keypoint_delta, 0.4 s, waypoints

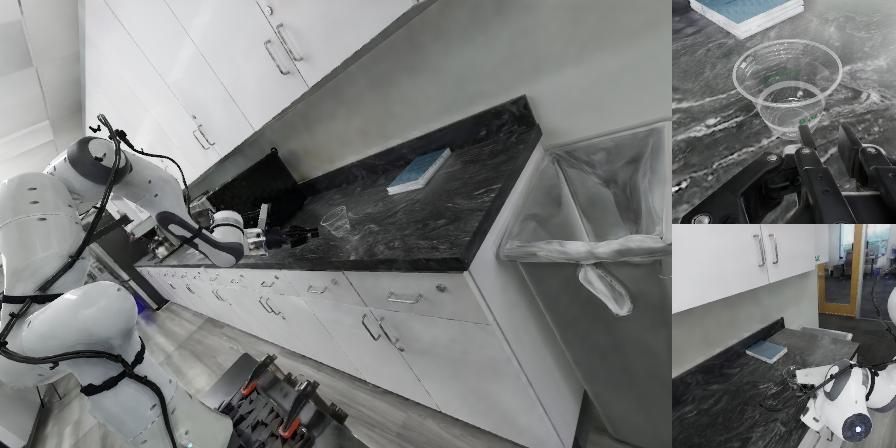R -282 318 1014, 88 44 15, 11 11 -99, 25. Camera 382, -19 30 93, 85 53 0

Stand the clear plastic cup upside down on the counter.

R502511513497498507505488517
